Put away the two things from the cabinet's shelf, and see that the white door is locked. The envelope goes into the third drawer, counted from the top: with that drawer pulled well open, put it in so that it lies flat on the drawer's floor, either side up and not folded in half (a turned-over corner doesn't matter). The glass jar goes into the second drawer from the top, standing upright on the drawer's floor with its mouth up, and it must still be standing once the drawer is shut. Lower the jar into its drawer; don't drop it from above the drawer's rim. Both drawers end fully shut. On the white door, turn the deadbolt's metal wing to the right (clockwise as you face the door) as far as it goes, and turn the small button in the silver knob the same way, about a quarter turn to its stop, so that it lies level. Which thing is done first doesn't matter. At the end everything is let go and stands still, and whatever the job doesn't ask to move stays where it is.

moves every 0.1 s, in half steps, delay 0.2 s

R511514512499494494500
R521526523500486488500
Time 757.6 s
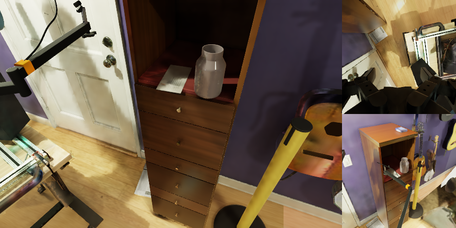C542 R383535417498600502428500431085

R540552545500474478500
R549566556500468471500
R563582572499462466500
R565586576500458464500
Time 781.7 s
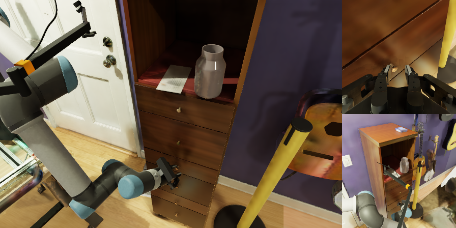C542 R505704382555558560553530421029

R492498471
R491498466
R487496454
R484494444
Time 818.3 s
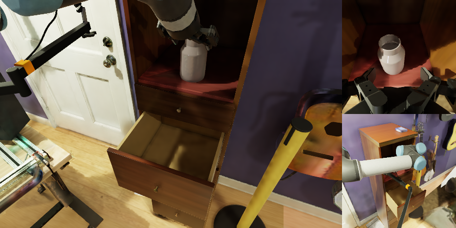C542 R515561392526568568593501463085

R517514561
R517514559
R515508546
R514508540
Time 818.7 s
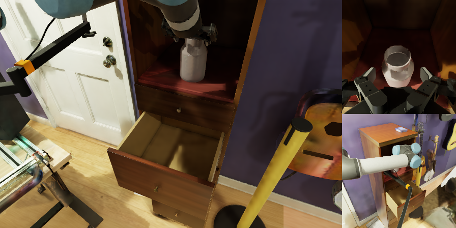C542 R516565405522567571595500470085

R511506534
R510506533
R506504520500500500460
R505500508500500500460
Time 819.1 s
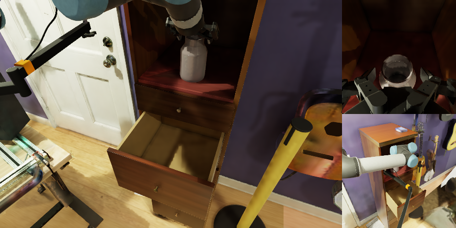C542 R518566413522567571595500470085

R502498501500500500460
R502498501500500500460
R500498500500500500460
R500498500500500500460
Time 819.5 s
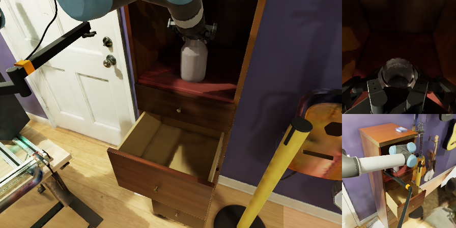C542 R519567414522567571596500470057

R500498500500500500460
hold
R499488494
R496476488
R490476457501506498490
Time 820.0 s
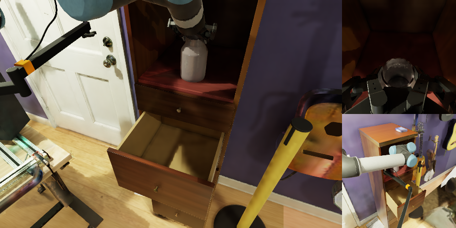C542 R519567414522567571596500470057

R484480430501508498490
R480482403499512497490
R477480397498512499490
R476480391498514499490
